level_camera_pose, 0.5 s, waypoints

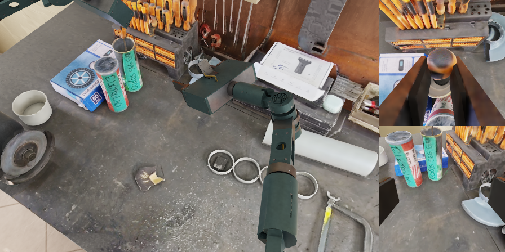R 3 586 543, -59 47 66, 74 0 67, 80. L -189 544 711, 26 84 48, 84 5 -54, 16. Camera 813, 0 83 56, 100 0 0
R501646386441547566574500567080 L453636428526584548584505446016

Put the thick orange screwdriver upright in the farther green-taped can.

R501646386441547566575500567080 L451660429526587543585501447000
